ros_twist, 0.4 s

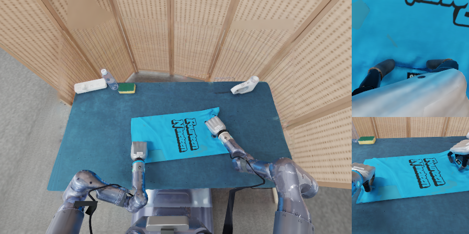R 473 -235 25, 0 0 -100, 94 34 0, 54, tips 13 83 135, 4 131 153, -5 80 82, -21 79 76, -36 78 70. L 333 172 18, -1 1 -100, 99 16 0, 4, tips -12 99 112, 6 108 145, 12 75 84, 26 81 77, 40 82 66. Camera 227 -18 859, 37 0 -93, 2 -100 1

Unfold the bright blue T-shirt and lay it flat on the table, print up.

right_twist: {linear: {x: -0.002, y: 0.002, z: -0.024}, angular: {x: 0.00, y: 0.00, z: 0.00}}
right_gripper: {position: 0.060}
right_thumb: {thumb_x: 0.000, thumb_y: 0.000, thumb_z: 0.000}
right_index: {index_x: 0.000, index_y: 0.000, index_z: 0.000}
right_middle: {middle_x: 0.000, middle_y: 0.000, middle_z: 0.000}
right_ring: {ring_x: 0.000, ring_y: 0.000, ring_z: 0.000}
right_little: {little_x: 0.000, little_y: 0.000, little_z: 0.000}
left_twist: {linear: {x: 0.000, y: 0.000, z: 0.000}, angular: {x: 0.00, y: 0.00, z: 0.00}}
left_gripper: {position: 0.000}
left_thumb: {thumb_x: 0.000, thumb_y: 0.000, thumb_z: 0.000}
left_index: {index_x: 0.000, index_y: 0.000, index_z: 0.000}
left_middle: {middle_x: 0.000, middle_y: 0.000, middle_z: 0.000}
left_ring: {ring_x: 0.000, ring_y: 0.000, ring_z: 0.000}
left_little: {little_x: 0.000, little_y: 0.000, little_z: 0.000}
